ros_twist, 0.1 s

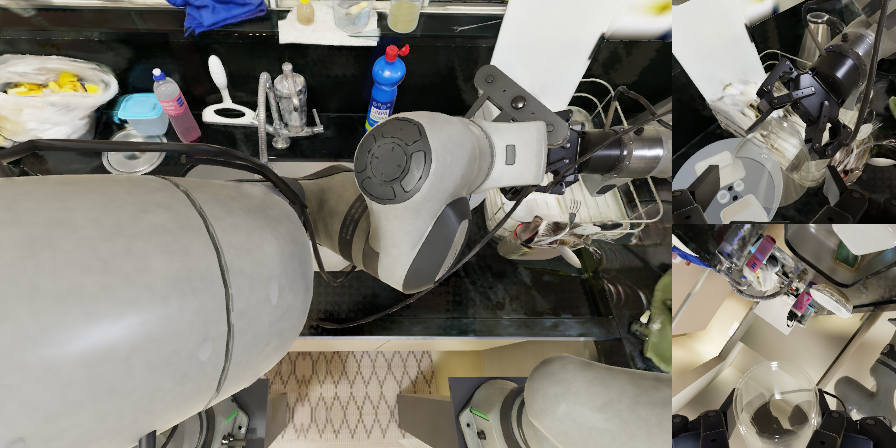R 421 -254 469, 1 100 -7, -81 -3 -58, 63. L 390 -217 506, 46 -65 -61, -82 -57 0, 88. Camera 67 56 953, 42 -3 -91, -1 -100 2

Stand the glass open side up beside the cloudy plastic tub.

right_twist: {linear: {x: 0.000, y: 0.000, z: 0.000}, angular: {x: 0.00, y: 0.00, z: 0.00}}
right_gripper: {position: 0.023}
left_twist: {linear: {x: 0.031, y: -0.044, z: -0.046}, angular: {x: 0.00, y: 0.00, z: 0.00}}
left_gripper: {position: 0.088}
